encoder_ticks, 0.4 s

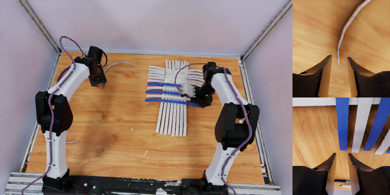R joints -3 124 97 -67 -8 -87, 390 -332 37, -8 15 -99, 99 -10 -9, 21. L joints -11 137 117 -52 -11 -31, 500 219 31, 31 13 -94, 38 -93 0, 29. Camera 49 -48 855, 41 1 -91, 2 -100 0
2019,3458,3149,1282,1959,1060,21,1919,3612,3379,1453,1925,1691,29

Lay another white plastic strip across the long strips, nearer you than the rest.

2019,3447,3148,1279,1959,1060,21,1919,3613,3358,1470,1926,1701,30
